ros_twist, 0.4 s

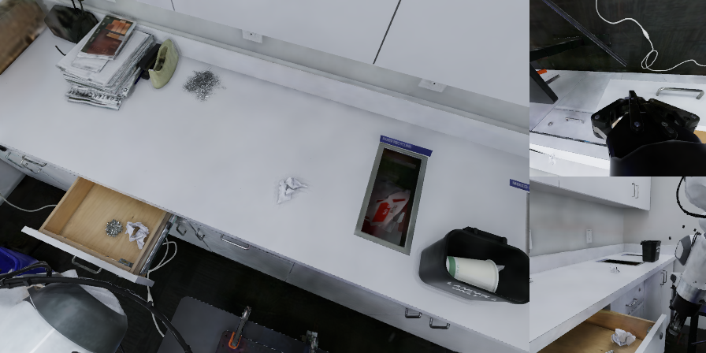R 147 521 -79, 29 -18 -94, 9 98 -16, 0. Camera 220 33 867, 41 15 -90, 33 -95 -1

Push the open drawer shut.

twist: {linear: {x: 0.061, y: -0.003, z: -0.033}, angular: {x: -0.04, y: -0.08, z: -0.01}}
gripper: {position: 0.000}
